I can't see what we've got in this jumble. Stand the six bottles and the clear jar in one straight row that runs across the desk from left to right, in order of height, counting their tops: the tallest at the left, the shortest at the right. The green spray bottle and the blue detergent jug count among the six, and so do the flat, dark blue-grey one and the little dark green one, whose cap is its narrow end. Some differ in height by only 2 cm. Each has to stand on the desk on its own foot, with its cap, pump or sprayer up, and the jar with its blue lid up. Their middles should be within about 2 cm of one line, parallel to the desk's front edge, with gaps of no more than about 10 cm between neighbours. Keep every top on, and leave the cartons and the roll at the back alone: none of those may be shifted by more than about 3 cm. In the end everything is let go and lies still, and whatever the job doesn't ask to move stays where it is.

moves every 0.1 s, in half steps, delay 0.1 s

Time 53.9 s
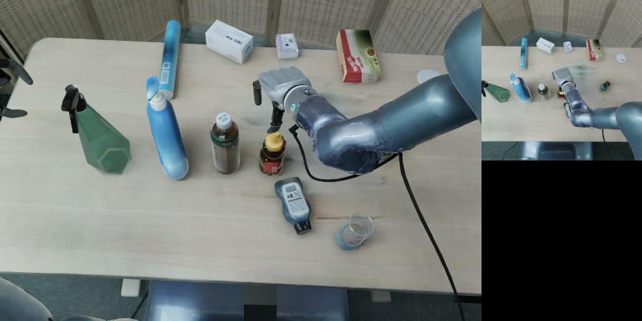C562 R514662359447583482467500595063e560562304 L394647360569571513496486599058e396578281

R562522505507490480500
R564522505507492482500
R568520506507492482500
R568520506507492480500
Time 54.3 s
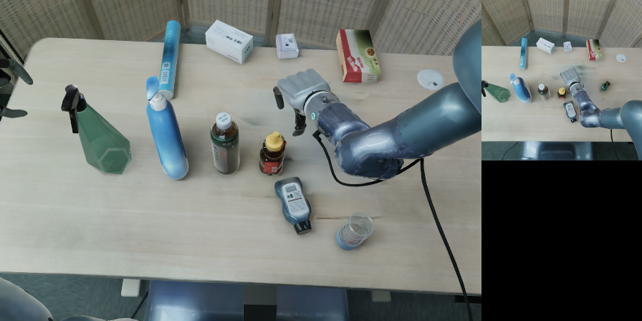C562 R527666360461591484461500592063e564564304 L394647360569571513496486599058e396578281

R569518508509492481500
R569516510509492481500
R571518508507492482500
R569518510509492481500
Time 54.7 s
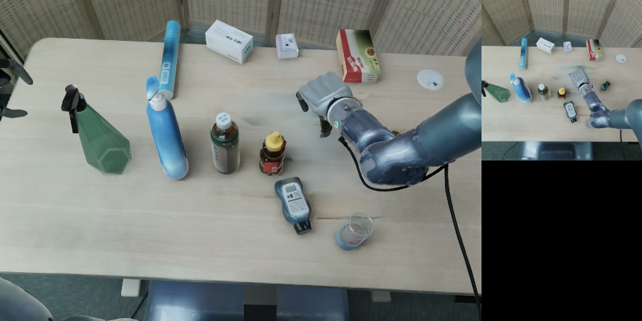C562 R541670361474596487456500590063e569567304 L394647360569571513496486599058e396578281

R571518508511492481500
R566518506509492483500
R566520506509494481500
R568522506511494479500
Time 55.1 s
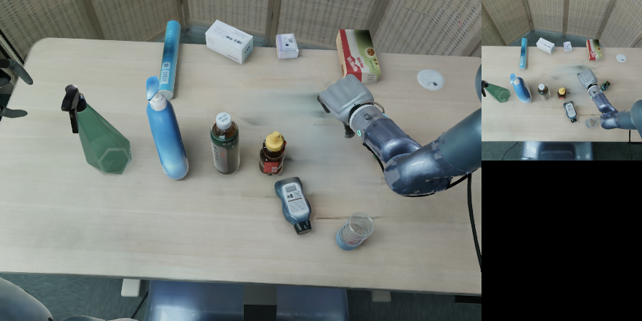C562 R555674363487599493452500587064e574571304 L394647360569571513496486599058e396578281

R564524503511492481500
R566524502513492481500
R566526502513494481500
R560526501511494481500
